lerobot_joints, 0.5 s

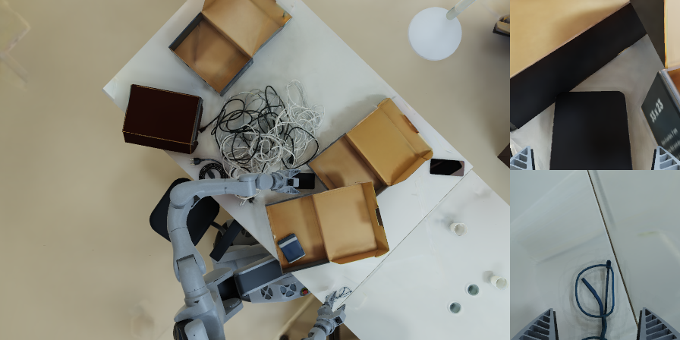R joints -57 -66 -38 -123 106 -49 -49, 284 -199 52, 54 15 -83, 27 -96 0, 67. L joints 96 67 -14 -111 -57 63 -14, 268 400 54, 54 -19 -82, -34 -94 -1, 92. Base. Camera 111 486 2033, -1 1 -100, 95 -30 -2
{"right_j1.pos": -57.2, "right_j2.pos": -66.1, "right_j3.pos": -38.2, "right_j4.pos": -123.1, "right_j5.pos": 106.3, "right_j6.pos": -49.4, "right_j7.pos": -49.4, "right_grip.pos": 55, "left_j1.pos": 96.4, "left_j2.pos": 66.6, "left_j3.pos": -13.8, "left_j4.pos": -110.6, "left_j5.pos": -56.9, "left_j6.pos": 62.6, "left_j7.pos": -13.8, "left_grip.pos": 77, "forward.pos": 0.0, "left.pos": 0.0, "turn_left.pos": 0.0}

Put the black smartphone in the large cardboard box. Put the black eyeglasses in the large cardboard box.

{"right_j1.pos": -57.2, "right_j2.pos": -65.3, "right_j3.pos": -38.5, "right_j4.pos": -122.7, "right_j5.pos": 105.8, "right_j6.pos": -49.4, "right_j7.pos": -49.3, "right_grip.pos": 57, "left_j1.pos": 94.4, "left_j2.pos": 66.9, "left_j3.pos": -11.3, "left_j4.pos": -109.6, "left_j5.pos": -56.9, "left_j6.pos": 62.4, "left_j7.pos": -13.8, "left_grip.pos": 78, "forward.pos": 0.0, "left.pos": 0.0, "turn_left.pos": 0.0}
